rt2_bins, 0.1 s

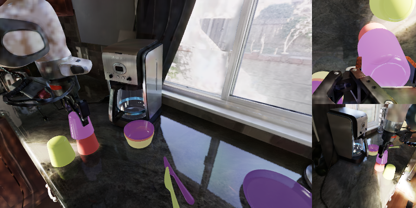R 440 143 132, 10 1 -100, -10 99 0, 64. Camera 285 -338 426, 67 57 -47, 65 -76 1

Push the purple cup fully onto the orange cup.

0 128 128 119 128 128 128 186
